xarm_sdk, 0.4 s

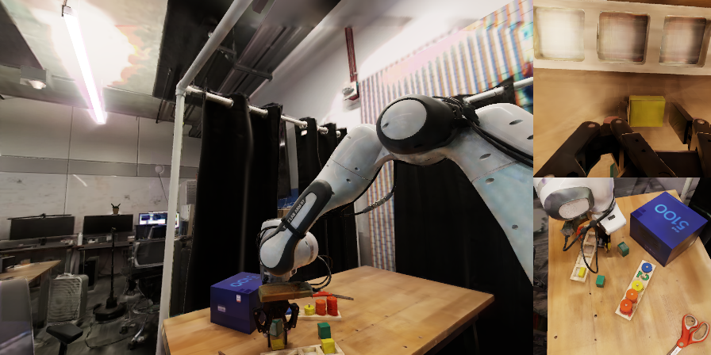R 539 202 15, -1 0 -100, 24 97 0, 41. Camera -74 489 392, 90 -41 14, -40 -91 -4
arm.set_servo_cartesian([539.4, 202.0, 15.4, 179.9, -0.7, 166.1])
arm.set_gripper_position(424)

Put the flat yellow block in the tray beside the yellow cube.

arm.set_servo_cartesian([537.4, 199.8, 16.8, 179.8, -0.2, 165.9])
arm.set_gripper_position(3)
